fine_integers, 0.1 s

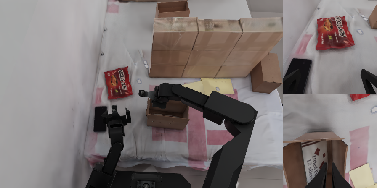R 494 -45 201, 13 17 -98, 99 -12 11, 8. L 465 164 122, 85 14 -50, 16 -99 0, 99. Camera 69 13 1188, 43 2 -90, 5 -100 0
49378,-4456,20068,-22910,-20594,-3259,831,46467,16450,12155,-26472,-2188,-15240,9892

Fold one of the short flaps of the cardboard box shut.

48522,786,21569,-22407,-20915,-3872,0,46450,16464,12162,-26467,-2197,-15233,9976
